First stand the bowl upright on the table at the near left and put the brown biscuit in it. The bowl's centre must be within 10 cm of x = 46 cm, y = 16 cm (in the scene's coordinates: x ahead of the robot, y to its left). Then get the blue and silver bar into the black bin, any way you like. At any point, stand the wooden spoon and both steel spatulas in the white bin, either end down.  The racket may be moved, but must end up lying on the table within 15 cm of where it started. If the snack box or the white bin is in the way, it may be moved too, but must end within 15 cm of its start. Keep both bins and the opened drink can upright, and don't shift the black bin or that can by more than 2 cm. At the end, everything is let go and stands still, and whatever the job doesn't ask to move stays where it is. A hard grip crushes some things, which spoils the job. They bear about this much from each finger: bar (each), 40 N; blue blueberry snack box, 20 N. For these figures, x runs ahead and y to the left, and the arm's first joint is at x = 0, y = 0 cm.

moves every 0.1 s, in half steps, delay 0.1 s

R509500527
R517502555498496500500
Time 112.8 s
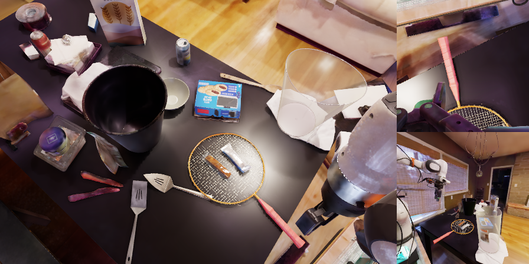C563 R566646269506597478411496455089e631576187

R526502582
R532500603498492500500
R533498611498492498500
R522496588498494498500
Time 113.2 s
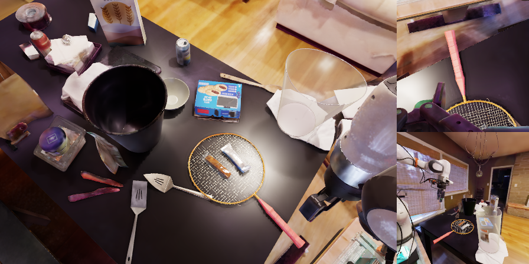C563 R570647278506597478411495454089e629574191

R520496588498494498500
R523494594498492498500
R530494604500492498500
R524494588500494498500
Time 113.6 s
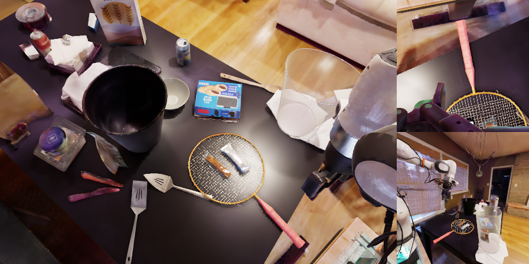C563 R573647289506597477413494452089e624570199

R527494590500494498500
R527494596500492498500
R532494605500490500500
R526494588500492500500
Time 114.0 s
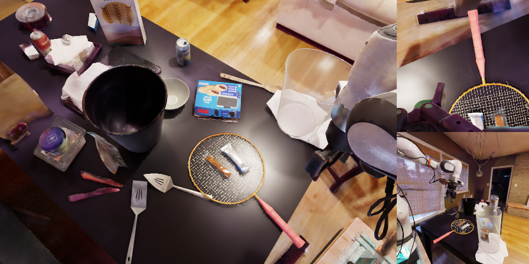C563 R577647300507597476414494450089e620568207

R529494592502492500493
R531494595502492498493
R536492605504492498494
R530494588502492498500
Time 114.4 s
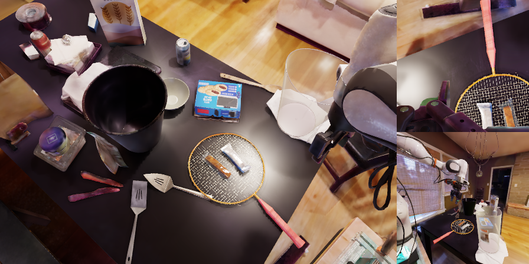C563 R581647311507597476415493447082e616567215

R531494591502492500494
R531494595504492500494
R536492607506492499495
R530492588504492500500
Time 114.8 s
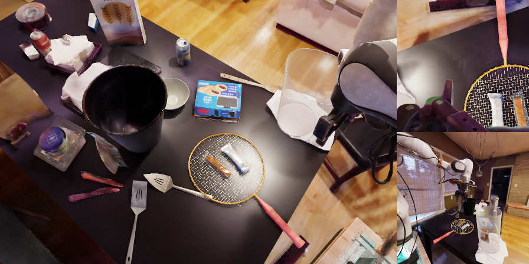C563 R585647322507597477417493445076e612566223

R533492589504492500492
R533492595504492500492
R536492605506492501494
R528492588504492502500
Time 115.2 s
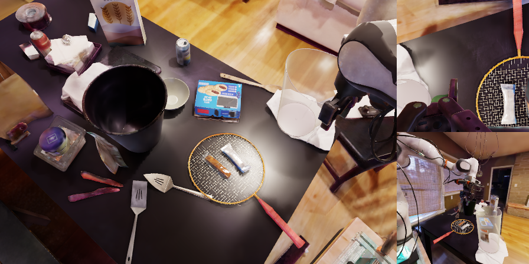C563 R589647333508598479418494442067e608567231

R527494590504492504495
R525494594506492503494
R528492604507492505494
R522492586507492505500
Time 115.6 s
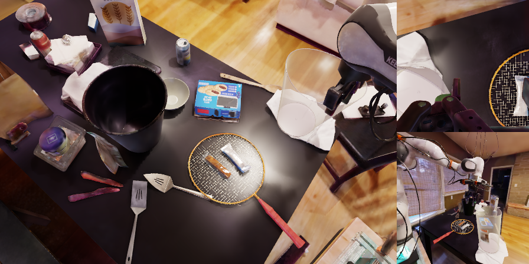C563 R594647344508598482421495439062e605569238

R525494590507492505500
R527494596509492505500
R532492605509490505500
R526494588506492503500
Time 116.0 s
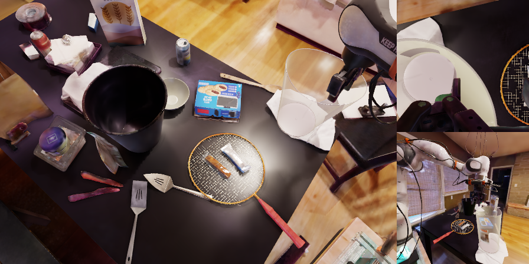C563 R598647355507599485423496437062e603571246

R527494592508492503493
R527496596508490503493
R532494605511488505494
R527494590508490503500
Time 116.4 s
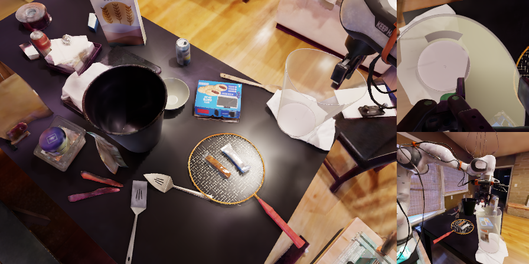C563 R602647366506599488425497434055e601575254

R531494593510490503500
R529494598512490503500
R532492605513488505500
R528494588510490503500
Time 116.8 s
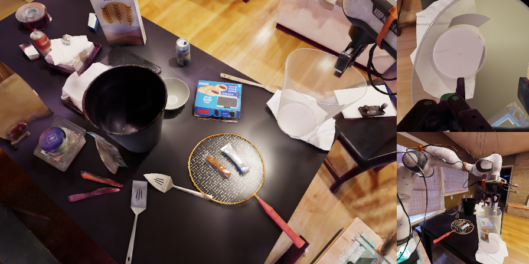C563 R607647377505600493428499431055e600579262

R526494584510492503500
R521494576510492501500
R519492573510492503500
R516492565508492503500
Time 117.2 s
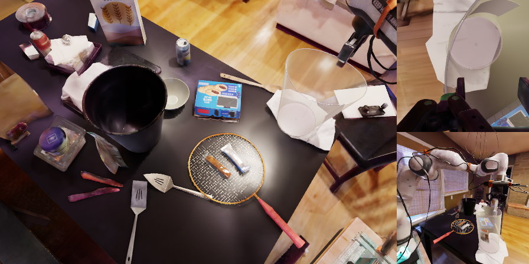C563 R611647387504600497430501428055e600584269

R515492557508492503500
R510492543506494501500
R505492536504494502500
R503492534504494502500
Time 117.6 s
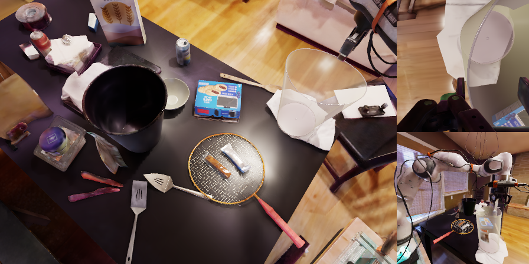C563 R613648393504600500432503427055e601588273

R503492532504494504500
R505492532504496504500
R507492529502496504500
R507492527502496504500
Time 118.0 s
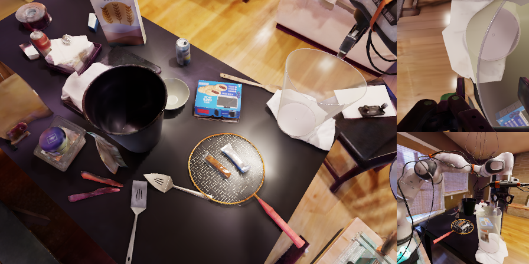C563 R614648396504600502433504426055e601590276

R504494520
R501494514
R497492510
R497490508
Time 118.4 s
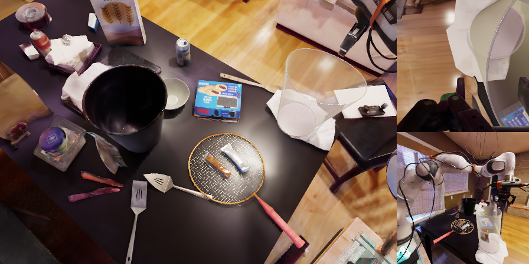C563 R615648398504600502433504426055e602592277

R497490506
R499492506
R500496504
hold
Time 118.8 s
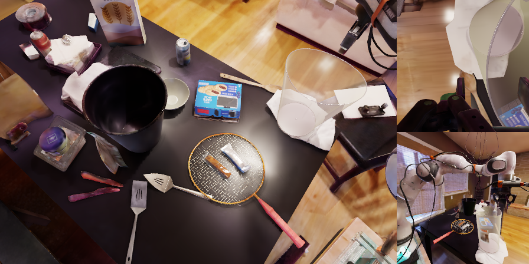C563 R615647398503600502434504425055e602593278

hold
hold
hold
hold
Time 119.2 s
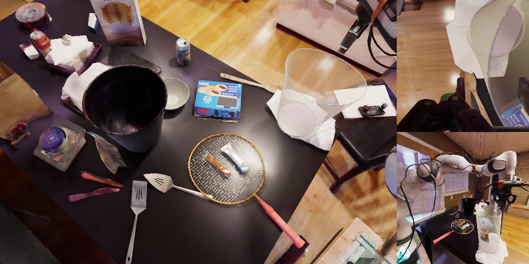C563 R615647399502600502434503425055e603593279

hold
R500522498
R500544498
R498570498
R498586500
R498588500
R498582496
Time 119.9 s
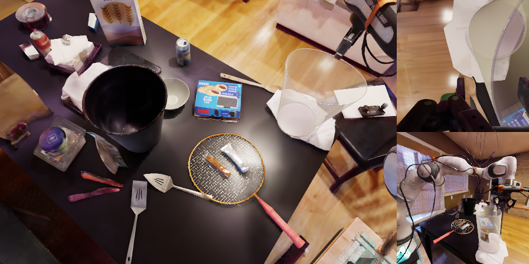C563 R615655399502600501434502425055e602593279

R498568496
R497556494
R497536494
R497520494
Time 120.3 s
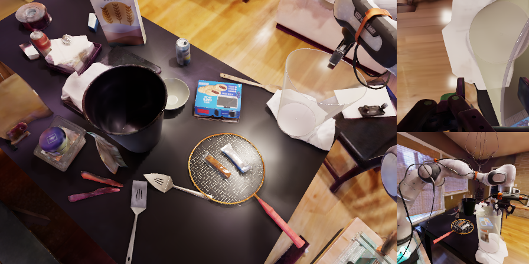C563 R615665399502600501434502425055e602594279

R497508494
R498504496
R497502492504498498460
R499500488502498498460
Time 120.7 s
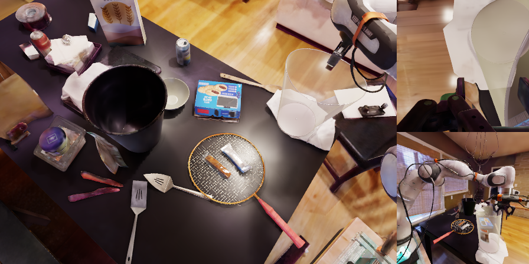C563 R614667400502600502434503425054e601594279

R503500488500500498460
R507498489500500498460
R510498495500500498467
R508500499500500498477
